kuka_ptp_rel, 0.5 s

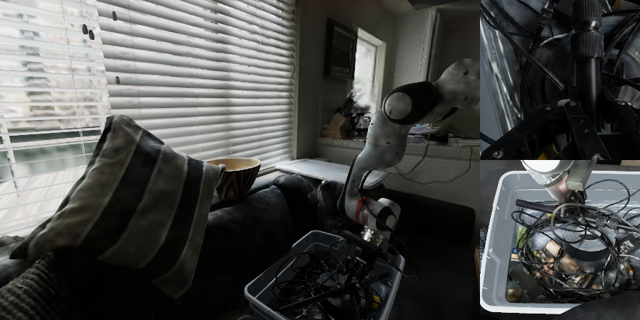R joints -23 64 -2 -111 80 144 8, 429 -112 -230, 20 53 -83, 94 -35 0, 25. Camera 221 693 415, 66 -72 -21, -74 -67 -3

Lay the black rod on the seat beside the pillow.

PTP_REL {A1 1.29, A2 -14.00, A3 -2.71, A4 -11.43, A5 -5.93, A6 -1.62, A7 3.98}
GRIP(0.0)
